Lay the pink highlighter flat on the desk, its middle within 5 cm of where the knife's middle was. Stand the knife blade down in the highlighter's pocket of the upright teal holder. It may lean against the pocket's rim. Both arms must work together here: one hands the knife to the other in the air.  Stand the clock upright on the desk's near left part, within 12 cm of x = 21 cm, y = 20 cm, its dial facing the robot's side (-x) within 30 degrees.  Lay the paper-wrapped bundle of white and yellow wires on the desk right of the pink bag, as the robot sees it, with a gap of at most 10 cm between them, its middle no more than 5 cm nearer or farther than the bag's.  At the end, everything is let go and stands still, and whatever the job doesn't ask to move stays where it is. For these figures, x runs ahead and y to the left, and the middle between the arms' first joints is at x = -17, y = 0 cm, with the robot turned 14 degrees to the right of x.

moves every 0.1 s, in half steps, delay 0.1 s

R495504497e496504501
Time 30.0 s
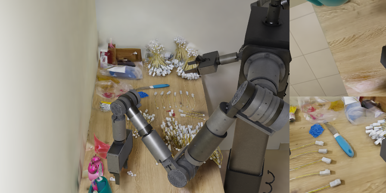C535 R554798740411539524526499597080e701770710 L479795540502600498528501596080e531772519

R479512485496496499500e481516505
R456522471489494499500e462530511
R434528458487492499500e440542517
R416530445485486500500e422548524
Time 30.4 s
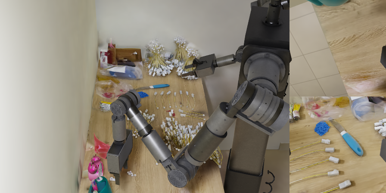C535 R546803734411542519523505597080e693775712 L479795540502600498528501596080e531772519

R400532433483482499500e404552529
R389532423484480496500e387552534
R380526416488478495500e372548541
R376520415492476494500e361538544
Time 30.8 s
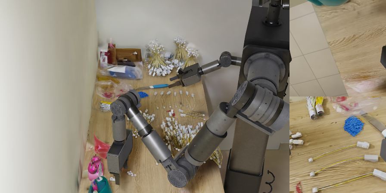C535 R525812717412547500509517598080e672784719 L479795540502600498528501596080e531772519

R375516419496474493500e352528548
R378510429499474490500e346514550
R382504444505476488500e344500551
R390498463509480489500e348484551
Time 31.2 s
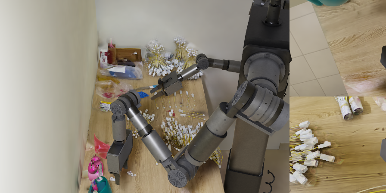C535 R504818702417554485495519598080e646788727 L479795540502600498528501596080e531772519

R397494481513482488500e354472550
R404488500517486487500e364460547
R411482517518490489500e377454543
R421476529518492491500e394450538
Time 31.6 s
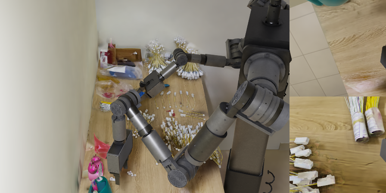C535 R485819699426565481485512598080e617783737 L479795540502600498528501596080e531772519

R436476537516496491500e412450533
R448474536513498494500e431456528
R461476530512500497500e451466518
R476484519508500498500e470478511
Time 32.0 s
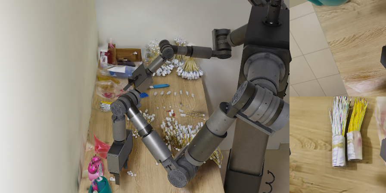C535 R473816706431571487483502599080e601774743 L479795540502600498528501596080e531772519

R489490505e487490506
R496494499
hold
hold
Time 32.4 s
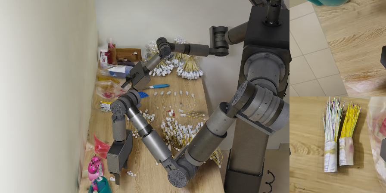C535 R471815708431572488484500599080e597772744 L479795540502600498528501596080e531772519

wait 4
R492508500500500500486
R483518499500502500486
R482520495500502500495
R486516494
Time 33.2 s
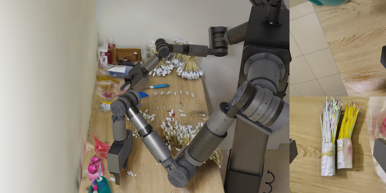C535 R469817708432572489484500599067e596772743 L479795540502600498528501596080e531772519

R486518496
R486522496
R486524496500502500500
R489520497
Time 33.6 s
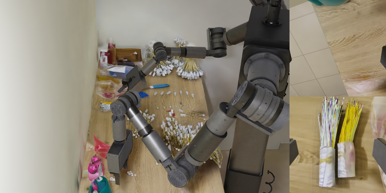C535 R465822708431572490485500599066e594772740 L479795540502600498528501596080e531772519

R493520496
R493524498498502501500
R495528497
R497524497
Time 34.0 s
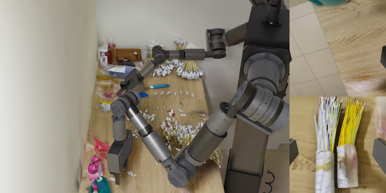C535 R463826707431571490486500599066e593772738 L479795540502600498528501596080e531772519

R499524498
R499526498
R502530499
R502522499
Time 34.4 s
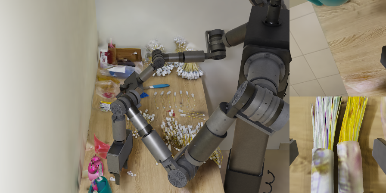C535 R463831707431571490486500599066e593772737 L479795540502600498528501596080e531772519

R503516497
R501514498
R502512499
R502508499
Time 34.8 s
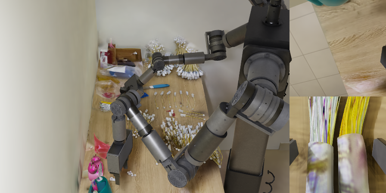C535 R463834707431571490486500599066e593773736 L479795540502600498528501596080e531772519

R499504498500500500468
R499502498499500498468
R502500499500500500488
R500500500500500500488
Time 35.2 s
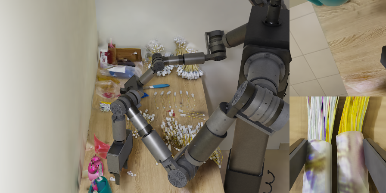C535 R463835707431572490486500599046e593773736 L479795540502600498528501596080e531772519

R500502500500500500488
R500500500
R507490494
R507476488
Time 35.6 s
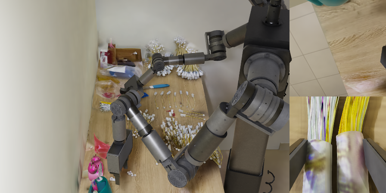C535 R463835707431571490486500599046e593773736 L479795540502600498528501596080e531772519

R515458479
R522446475
R524442474
R526442476
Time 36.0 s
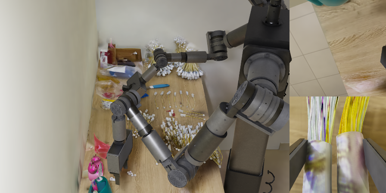C535 R467826702431572490486500599046e595774737 L479795540502600498528501596080e531772519

R515466485
R501490498
hold
hold
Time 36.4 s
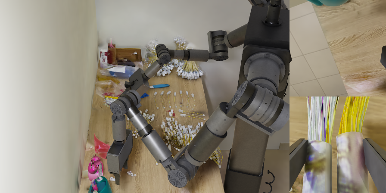C535 R470820699431572490486500599046e595774736 L479795540502600498528501596080e531772519

hold
R493508477499502498490e490502480
R480526416499506498490e468504430
R470534342498506499490e453504378
R475530295498502501490e450496348
R486516298e461490355
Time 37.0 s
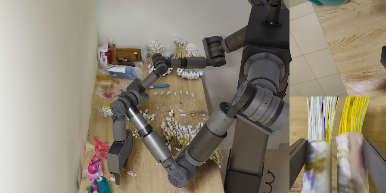C535 R466826680431573494492500600046e590775722 L479795540502600498528501596080e531772519

R498504355500498500490e478488400
R502496433e490492457
R499496482
hold
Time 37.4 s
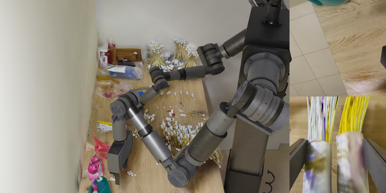C535 R465828656431572494491500600046e585773703 L479795540502600498528501596080e531772519

hold
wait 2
R493510498
R489520497
R487522498
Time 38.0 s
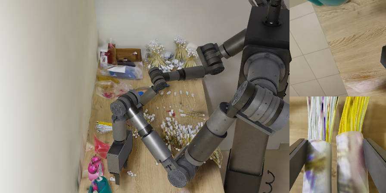C535 R464829656431572494492500600046e585773703 L479795540502600498528501596080e531772519

R491514498
R498508499
R499508498
R501510498
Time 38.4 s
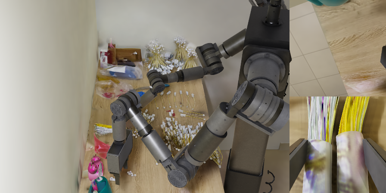C535 R462832656431572494492500600046e584772702 L479795540502600498528501596080e531772519

R501512498
R500512500e496498509
R500508500e495498512
R499502502501498502520
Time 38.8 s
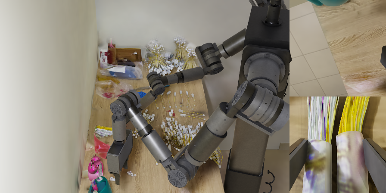C535 R462834655431572494491501600046e583772702 L479795540502600498528501596080e531772519

R501500502501498502520
R501502502502500499507
hold
hold
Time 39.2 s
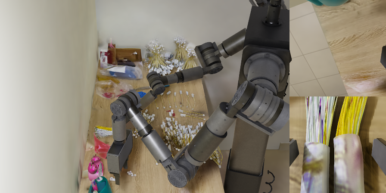C535 R462834656431572494491500600065e583771703 L479795540502600498528501596080e531772519

hold
R501490502
R501480502
R498464501
R497450505
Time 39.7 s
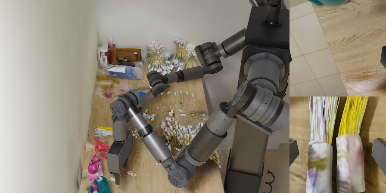C535 R463832655431572494491500600065e583771704 L479795540502600498528501596080e531772519

R509438504497484503484
R521432502495470504484
R530438517497468503500
R532438518497468505500
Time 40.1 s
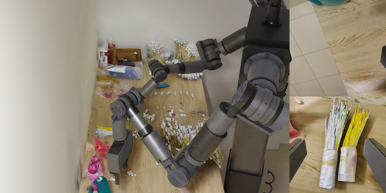C535 R467816654432570478471502596051e584772716 L479795540502600498528501596080e531772519

R535440521497468505500
R539442520497468505500
R540444522497468505500
R541446521497468505500
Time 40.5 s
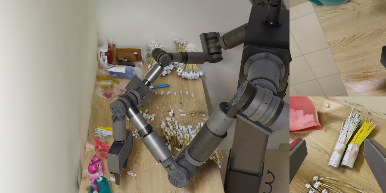C535 R476804656439567458447504585050e587771731 L479795540502600498528501596080e531772519

R543446525497468505500
R543446525497468503500
R543448525497468503500
R544450523497468505500
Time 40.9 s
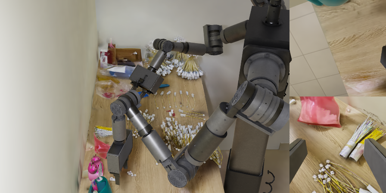C535 R485793659449564443429504570050e589768742 L479795540502600498528501596080e531772519

R546450524497468505500
R548450522497466503500
R548452522497468503500
R546452522497468505500
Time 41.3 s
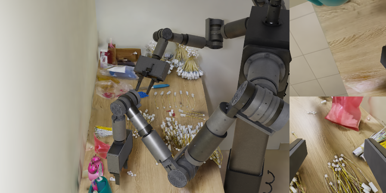C535 R497782662464561430412504548050e590764750 L479795540502600498528501596080e531772519

R548452524497468503500
R548452524497468503500e491488505
R550452521497466505500e489490497
R551452517495466504500
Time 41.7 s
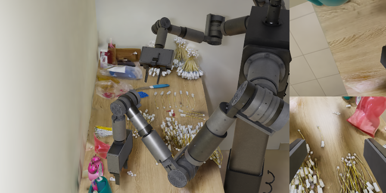C535 R510771668484558420402501520050e589760754 L479795540502600498528501596080e531772519

R526472509499482502500
R501492504
hold
hold
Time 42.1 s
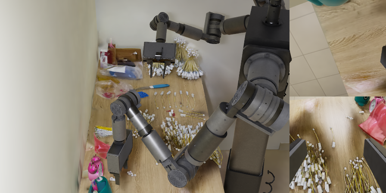C535 R513767668491557419401500511050e587758754 L479795540502600498528501596080e531772519

hold
L495500504501504502500e498498501
L483498515499516504500e493496498
L471498529498530509500e486490496
L458496543498544513500e481486493
L451496555496554516500e475482493
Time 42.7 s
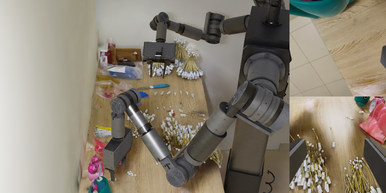C535 R513767669491557419401500512050e587758754 L474795545496600498544504590080e529770518

L449496562494560516500e473478493
L451498568492566517500e471476492
L454502573490570517500e471474492
L460504572488570518500e473474491
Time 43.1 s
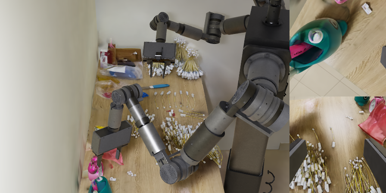C535 R513767669491557419401500512050e587758754 L462795562481598500584517551080e523765517

L467506568488566516500e473474493
L474510562487560514500e476476494
L480512554487554512500e478478496
L487512543488546510500e482482495
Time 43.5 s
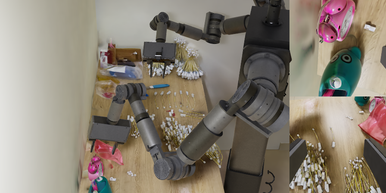C535 R513767669491557419401500512050e587758754 L457797575471596503595528510080e519761516

L492510531491532507500e488486495
L496506516495518504500e493492498
L497500503499506502500e497498497
hold
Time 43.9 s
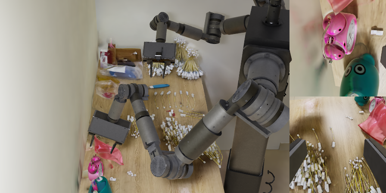C535 R513767669491557419401500512050e587758754 L455799581468595504594533488080e516759515

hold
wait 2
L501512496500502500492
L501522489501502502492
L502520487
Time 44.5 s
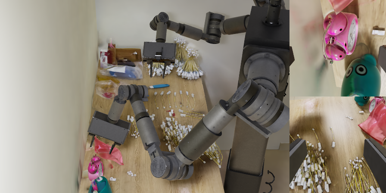C535 R513767669491557419401500512050e587758754 L455800580467594505593534488074e517759513

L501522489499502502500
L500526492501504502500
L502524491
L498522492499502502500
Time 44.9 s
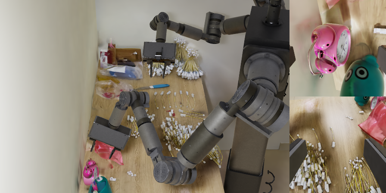C535 R513767669491557419401500512050e587758754 L455805579466594506593535486073e519761511

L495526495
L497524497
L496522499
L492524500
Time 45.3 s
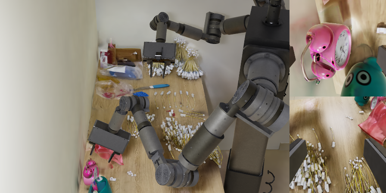C535 R513767669491557419401500512050e587758754 L454809578465593506592536485073e520763509

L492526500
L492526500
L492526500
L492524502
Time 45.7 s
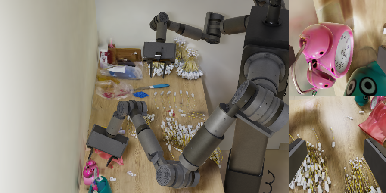C535 R513767669491557419401500512050e587758754 L451815578464593506592536485073e521763509

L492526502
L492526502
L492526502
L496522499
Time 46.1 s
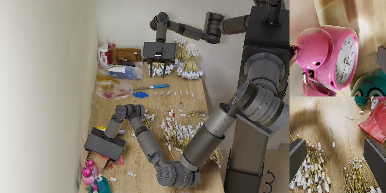C535 R513767669491557419401500512050e587758754 L448818580463592507591538485073e521764510

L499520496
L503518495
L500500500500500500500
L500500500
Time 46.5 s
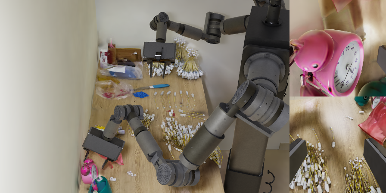C535 R513767669491557419401500512050e587758754 L447819581462592508591539484074e521764511

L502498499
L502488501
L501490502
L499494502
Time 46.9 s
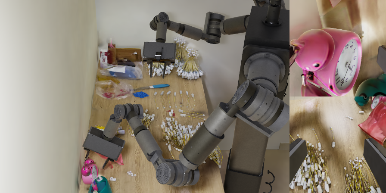C535 R513767669491557419401500512050e587758754 L447818580463593506591537484073e521763511

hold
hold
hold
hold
